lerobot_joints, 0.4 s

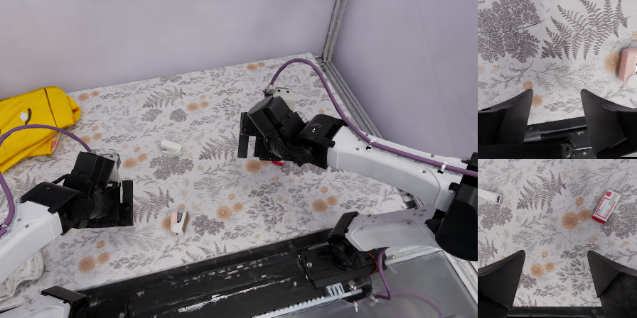R joints 38 62 49 -35 25 42, 259 -166 169, 75 4 -66, -15 -96 -22, 87. L joints -32 63 40 -41 -8 -18, 203 205 87, 47 -8 -88, -19 -98 -1, 66. Camera -194 5 795, 56 -15 -81, -25 -97 0
{"right_j1.pos": 37.6, "right_j2.pos": 61.9, "right_j3.pos": 48.7, "right_j4.pos": -34.8, "right_j5.pos": 25.0, "right_j6.pos": 42.4, "right_grip.pos": 95, "left_j1.pos": -31.8, "left_j2.pos": 62.9, "left_j3.pos": 39.5, "left_j4.pos": -40.6, "left_j5.pos": -8.1, "left_j6.pos": -18.2, "left_grip.pos": 72}

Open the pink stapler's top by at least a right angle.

{"right_j1.pos": 44.9, "right_j2.pos": 78.1, "right_j3.pos": 61.8, "right_j4.pos": -47.8, "right_j5.pos": 23.9, "right_j6.pos": 56.4, "right_grip.pos": 89, "left_j1.pos": -24.4, "left_j2.pos": 60.1, "left_j3.pos": 37.8, "left_j4.pos": -42.1, "left_j5.pos": -3.2, "left_j6.pos": -8.8, "left_grip.pos": 72}
